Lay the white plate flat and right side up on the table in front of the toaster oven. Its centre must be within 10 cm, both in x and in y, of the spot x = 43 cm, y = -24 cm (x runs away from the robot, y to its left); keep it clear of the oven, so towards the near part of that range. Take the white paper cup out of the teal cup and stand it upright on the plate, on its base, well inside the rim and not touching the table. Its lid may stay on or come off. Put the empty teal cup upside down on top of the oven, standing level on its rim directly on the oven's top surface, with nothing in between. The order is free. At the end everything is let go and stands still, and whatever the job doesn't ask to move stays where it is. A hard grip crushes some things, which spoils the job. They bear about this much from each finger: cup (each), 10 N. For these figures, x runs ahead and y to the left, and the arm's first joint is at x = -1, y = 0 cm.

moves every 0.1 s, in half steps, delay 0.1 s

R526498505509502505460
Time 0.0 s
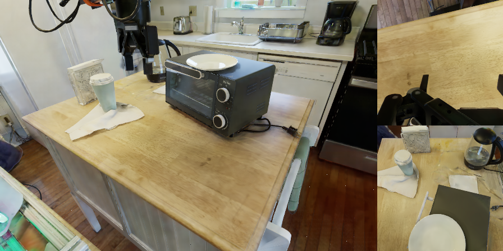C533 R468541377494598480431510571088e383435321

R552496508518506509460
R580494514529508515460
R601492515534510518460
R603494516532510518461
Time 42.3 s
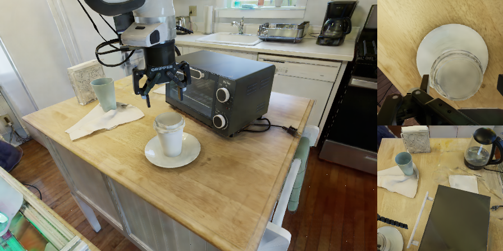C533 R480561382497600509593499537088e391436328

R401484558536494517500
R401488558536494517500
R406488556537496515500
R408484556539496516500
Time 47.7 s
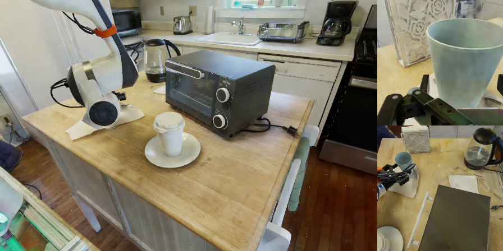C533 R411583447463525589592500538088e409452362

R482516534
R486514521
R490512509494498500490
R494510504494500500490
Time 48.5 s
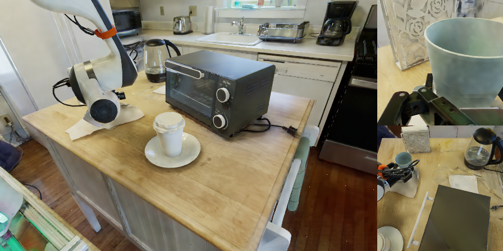C533 R409584451463527589592500539078e409453365

hold
hold
hold
hold
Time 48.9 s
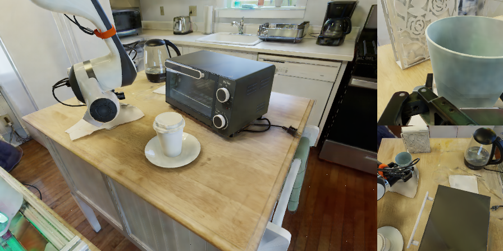C533 R408585451463527589592500539078e409453365

R502486501509500505500
R502472501518500509500
R500444500520500509500
R501422496517500506500
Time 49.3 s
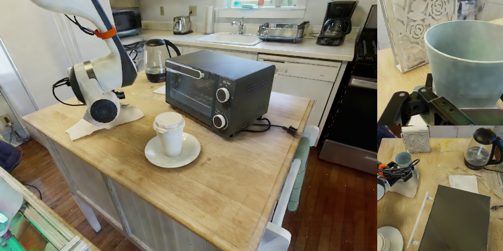C533 R409582452463523590592501538078e409452364

R498402493511498504500
R493380489508496503500
R488394485506496502500
R488422481
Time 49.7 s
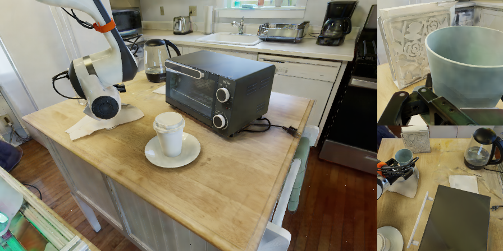C533 R410572454463518591593501538078e407449360

R487454476
R485476478
R486486480
R487488483
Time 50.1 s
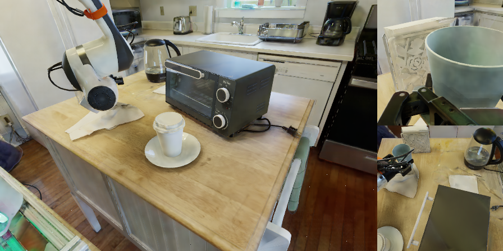C533 R410568453463518591593501538078e404446356

R492486487
R497486490
R499488496
R499494497
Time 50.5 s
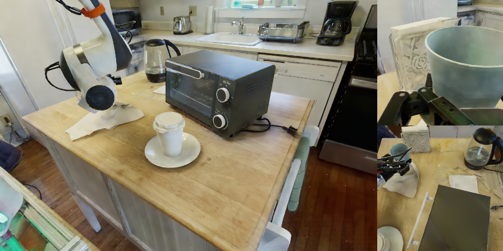C533 R409566451462518591592500539078e403445354

hold
hold
R501504503
R501502503
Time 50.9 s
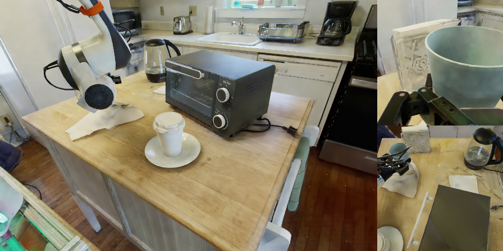C533 R408565451462518591592500539078e402444353

R501502503
R501502503
R501502503
R501502503
R501502503
R501502503
R501502503
R501502503
R501502503
R501502503
R501502503
R508486501504500489500
R513470498510502478500
R523450495513502462500
R531432490517504453500
R540420483520506445500
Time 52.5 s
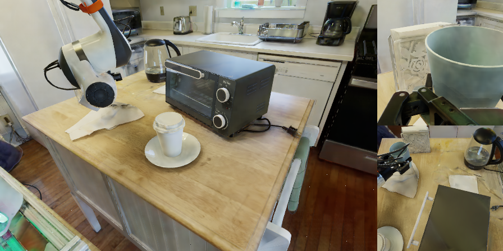C533 R411562452463517591591488539078e401443351

R543412475520508444500
R550412467521508442500
R556414463521508442500
R568418458521508442500
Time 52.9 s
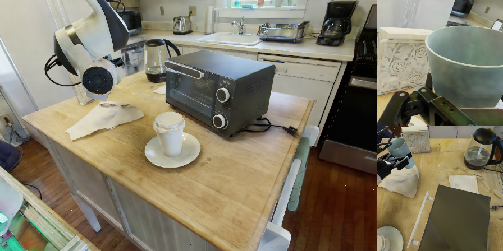C533 R418550451469516594585461535078e396439342

R578422455518506443500
R583434453516506448500
R585444454515504452500
R585450458514504456500
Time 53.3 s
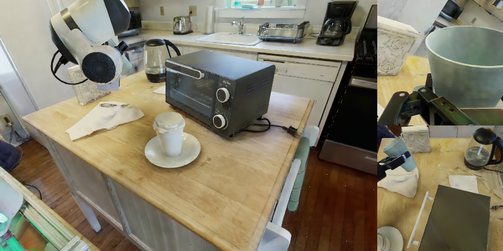C533 R431541446476515596574439528078e393437335

R559464472510502467500
R559464477511502470500
R562462475513500469500
R574458471515500465500
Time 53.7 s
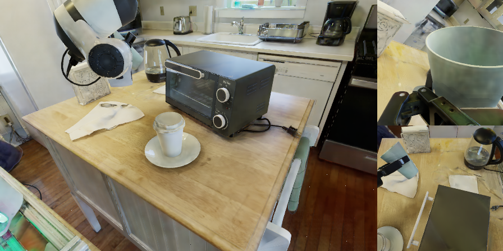C533 R441536443479514597565428525078e393436332

R564464474512500472500
R568464476513500471500
R569466478513500469500
R578464477514500467500
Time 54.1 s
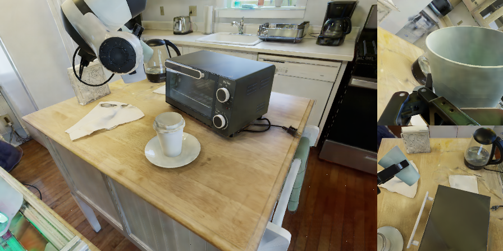C533 R452531439482512598554419520078e394436331

R566474481512500472500
R571476481513500471500
R573478479511500468500
R585476477513500464500
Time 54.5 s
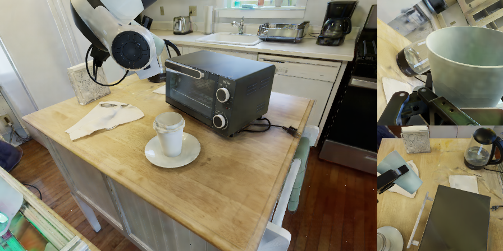C533 R462526436484510598544411516078e396437331

R569482480510498472500
R573486479511498470500
R577490481511498468500
R588490479513498464500
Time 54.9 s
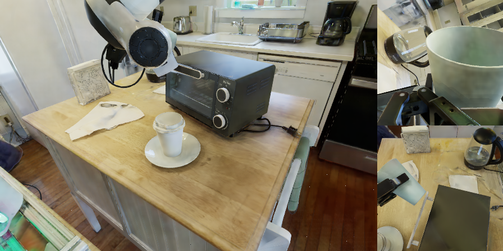C533 R473523433486507599532406511078e401438332

R569494484510498472500
R573498481511498470500
R576502483512498466500
R587502478513500462500
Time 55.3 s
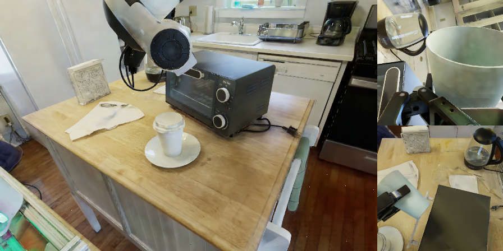C533 R484521430487504599519402507078e407440335

R568504482511498470500
R573506481509498469500
R576506483510498465500
R588504479512498462500
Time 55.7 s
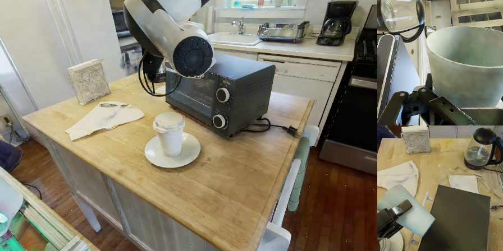C533 R495522426489501599506400502078e414444338

R569506484509498469500
R574508482509498469500
R578508483510500465500
R590504481512500462500
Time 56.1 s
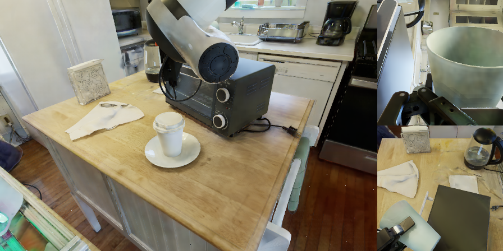C533 R506522423489499599493400499078e421448340

R571504485511500470500
R576504485511500468500
R582504485513500464500
R595502483514500460500
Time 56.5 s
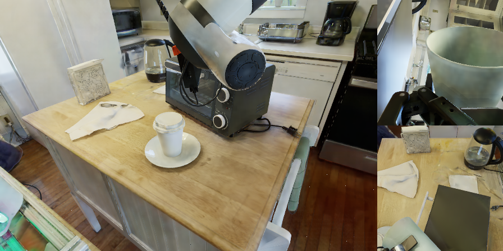C533 R516523420489498599480402495078e429453341

R575502486513500469500
R579504486513500469500
R584504485513500464500
R595502483514502460500
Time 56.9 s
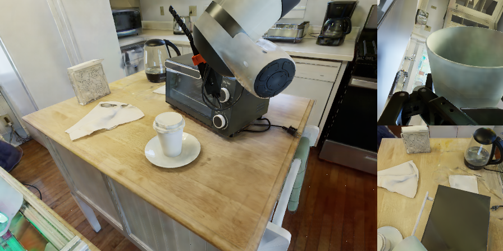C533 R527523416489495599467406491078e436460341

R574500490511500468500
R560506498513500462500
R549510507517498453500
R531514520520498445500
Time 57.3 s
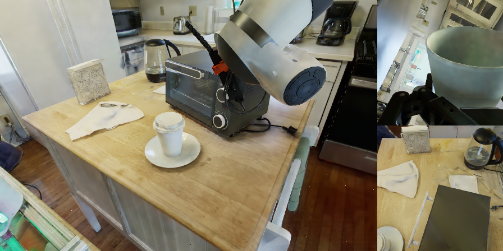C533 R537524413489492599453413488078e443467341

R516518527521498442500
R502518530522500440500
R494516530522500438500
R492512523522500438500
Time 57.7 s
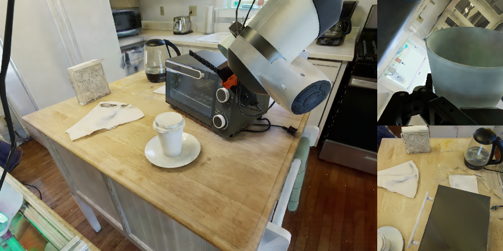C533 R537527417485488598432429481078e446473342

R492510516522500438500
R492510510522500438500
R494510506524502439500
R493510502524502439500
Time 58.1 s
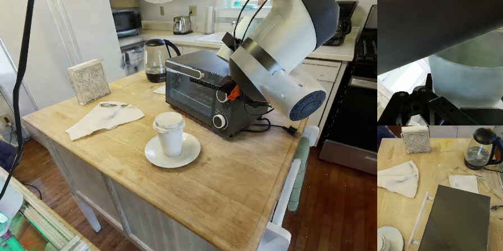C533 R535530418480486597416451476078e448476343

R493512502523502440500
R497506503518500455500
R497508503517500457500
R494508504518500455500
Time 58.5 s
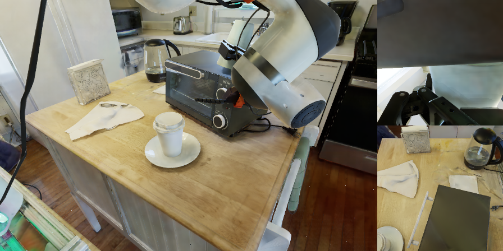C533 R534532417477483596408473473079e450480343

R494508504517500459500
R492512504515500459500
R492512504515500457500
R494510504512500466500
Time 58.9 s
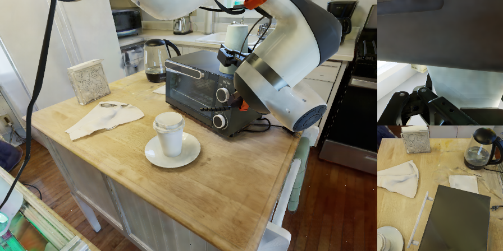C533 R533533417474482595404490472079e451482343

R495506502509500476500
R497504503506498483500
R497502503505498487500
R496502505504498489500
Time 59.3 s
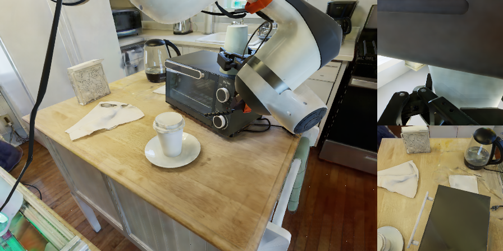C533 R533534417474481595404497473079e452483343

R494502504504498489500
R494504504503498492500
R497504503
hold
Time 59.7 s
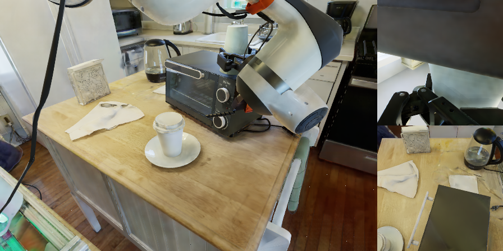C533 R533534417472481594404501472079e452484343

hold
hold
R500500500500502500510
R500500500500502500510
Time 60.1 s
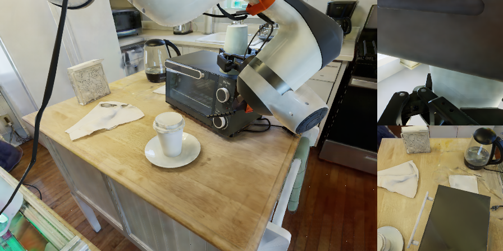C533 R533534417472481594404502471081e452484343

R500500500500502500508
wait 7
R506488477
R515476452
R520462431
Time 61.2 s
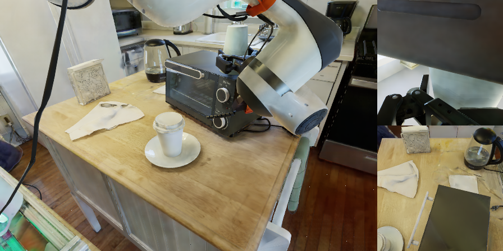C533 R533534416473481594404502472089e453484342

R519454422
R516452425
R511456438499496504500
R505468463497494503500
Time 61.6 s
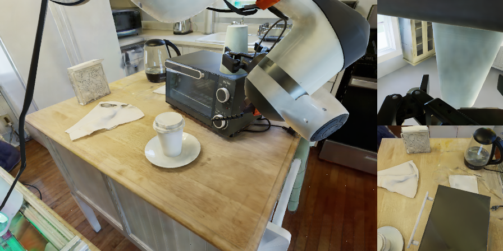C533 R537529405475480595403504475089e453483337

R506466460497492503500
R509460450497492503500
R507464456497494503500
R506474466496494505500
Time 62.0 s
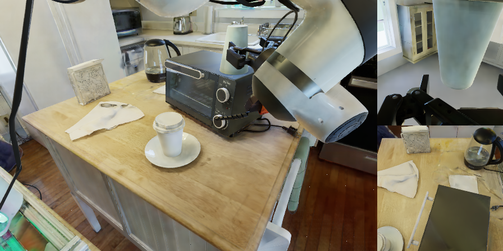C533 R539525399474480594403504475089e453482335

R500484481496494505500
R496490494496494505500
R494492498497494503500
R494492498497494503500
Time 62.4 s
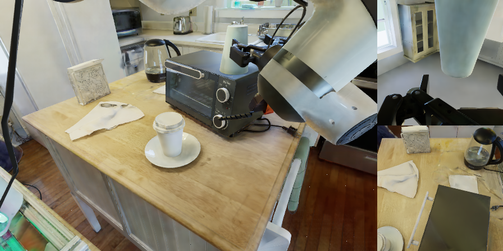C533 R539523397474479594403503474089e453482333

R496494499497494503500
hold
hold
hold
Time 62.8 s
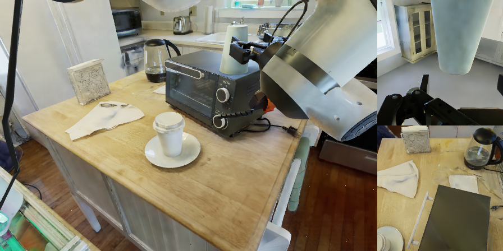C533 R539522397472480594404502472089e453482333

R500506500
R502506501
R502504501
R502504501
hold
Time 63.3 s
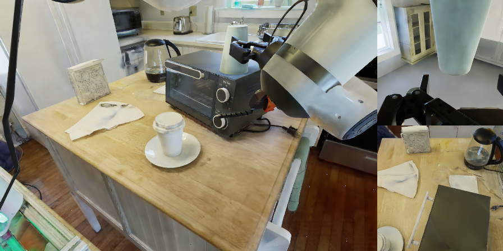C533 R538522397472481594404501472089e453482333

hold
hold
hold
hold
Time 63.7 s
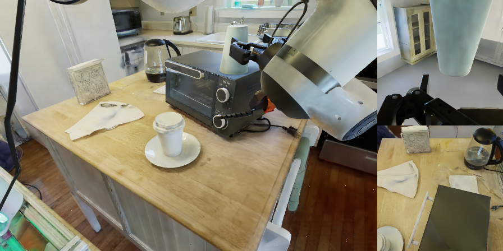C533 R538523397472481594404501472089e453482333

hold
hold
hold
hold
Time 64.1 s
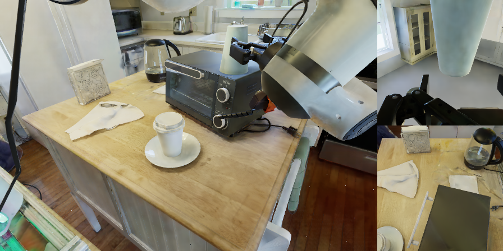C533 R539523397472481594404501472089e453482333

hold
hold
hold
hold
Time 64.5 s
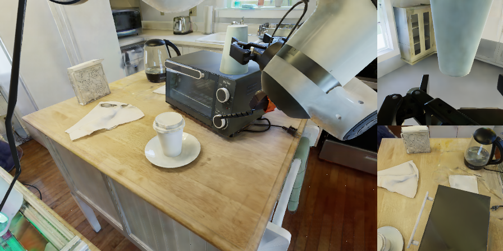C533 R539523397472481594404501472089e453482333

hold
hold
hold
hold
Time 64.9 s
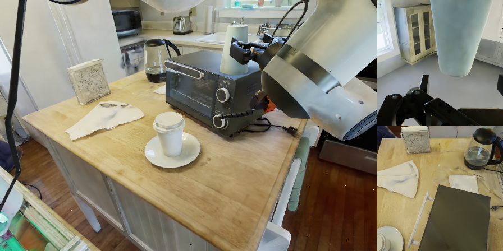C533 R539523397472481594404502472089e453482333

done
